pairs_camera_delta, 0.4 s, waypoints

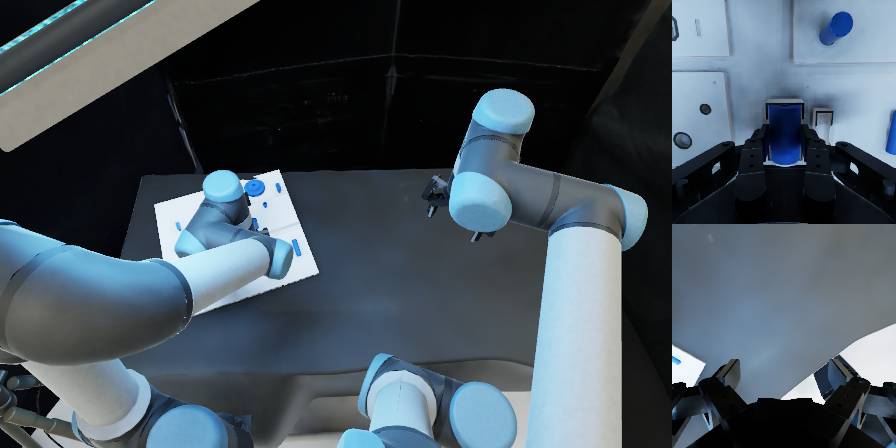R 229 1 796, 0 54 84, 80 51 -32, 85. L -229 81 1066, 1 55 83, 94 -29 19, 30. Camera 982, 0 -55 -84

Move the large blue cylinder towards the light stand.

R: position x=+0 y=+0 z=+0 | L: position x=+1 y=+2 z=+1 rotation rx=-0.7 ry=+0.2 rz=+0.1 grip=-25
